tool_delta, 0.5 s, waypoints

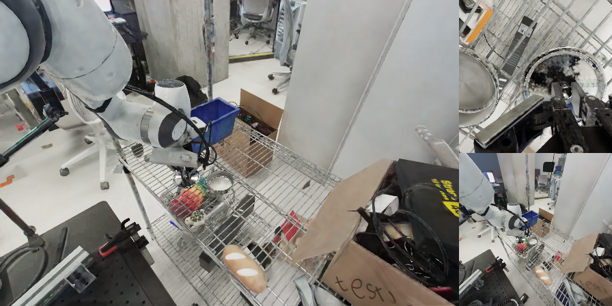R -137 603 550, 1 100 2, -100 1 9, 17. Camera 636, 2 67 74, 100 -3 0

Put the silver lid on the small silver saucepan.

R505434455499502500483
